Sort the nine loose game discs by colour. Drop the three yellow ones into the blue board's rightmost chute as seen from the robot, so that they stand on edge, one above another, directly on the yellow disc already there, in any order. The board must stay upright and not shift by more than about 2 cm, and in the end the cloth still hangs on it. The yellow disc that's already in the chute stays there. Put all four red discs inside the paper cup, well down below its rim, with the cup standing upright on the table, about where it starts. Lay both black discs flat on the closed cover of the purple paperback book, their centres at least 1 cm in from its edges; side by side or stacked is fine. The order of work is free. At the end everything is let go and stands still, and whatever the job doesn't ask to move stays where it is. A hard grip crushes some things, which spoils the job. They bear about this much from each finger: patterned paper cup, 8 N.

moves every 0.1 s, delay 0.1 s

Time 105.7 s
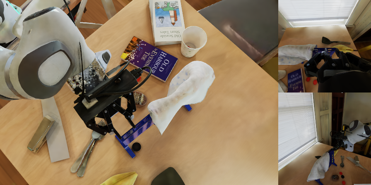C575 R494672269544571445422500437041e395556343

R500471498503501502500
R496472494505503503500
R495480496506504504500
R490487498508503506500
R488493501507502505500
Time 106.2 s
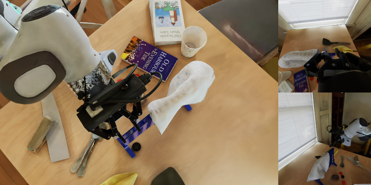C575 R497664265542575449420504440041e394555345

R488497501508503507500
R488501503509503507500
R488503499513505510500
R489504497517506512500
R492503494521507514500
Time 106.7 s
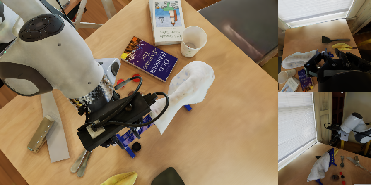C575 R496663261536584458417508445041e394555346

R498503491523508513500
R503506489524508513500
R507514488525508512480
R509521487527508512480
R512531489527508512483
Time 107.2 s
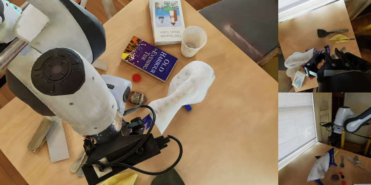C575 R493664256517597482409508458028e397559338

R514538490528508512493
R515545493525508511500
R516550497523508510500
R516550500520508510500e527555449
R516549504517507509500e526552458
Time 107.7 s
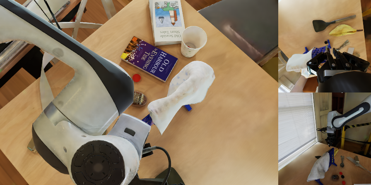C575 R495677253507599507406509467021e404571321

R515548505514507509500
R513547505512506509500
R510536505508504508500
R508536505507504509500
R507538506507504509500
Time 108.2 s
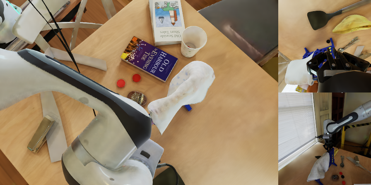C575 R500695254504597524404510474021e411587309

R506542506507504510500
R505535505506503509500
R505538506506503509500
R504539507507503510500
R504539508507504510500
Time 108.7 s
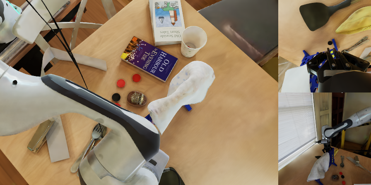C575 R502709255501594533403508478021e416600304

R504535508506503509500
R502530510505503508500
R500523512504503508500
R498517513504502508500
R497511512503502508500
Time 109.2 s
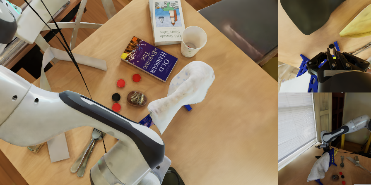C575 R503723258498591540402506482021e420613302

R498508512503502507500
R498506511502502507500
R497505512502501507500
R497505512502501507500
R497505512502501507500
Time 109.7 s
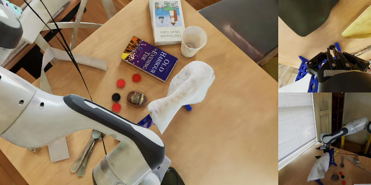C575 R502727260497590543402505483021e421617301

R497504511502501507500
R497502509501501507500
R497499508501501506500
R498497507501501506500
R498496507501501506500
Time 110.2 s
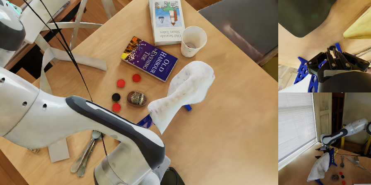C575 R502729261497590544401505484021e422618301

R498496507500500506500
R499498506500500505500
R499499505500500503500
R499499502
R498500500
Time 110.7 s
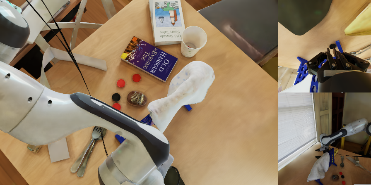C575 R502728263492589545401500484021e423619302

R497500498
R498500499
hold
hold
hold
